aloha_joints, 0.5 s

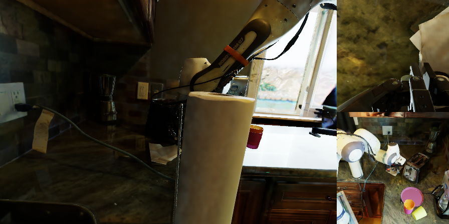R joints -2 22 13 -122 -16 152 45, 604 112 41, 15 -1 -99, 37 93 5, 9. Camera 124 558 302, 77 -61 -20, -61 -79 8
[-0.038, 0.376, 0.224, -2.128, -0.272, 2.655, 0.777, 0.10]

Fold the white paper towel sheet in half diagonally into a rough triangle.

[-0.038, 0.386, 0.223, -2.115, -0.272, 2.645, 0.775, 0.00]
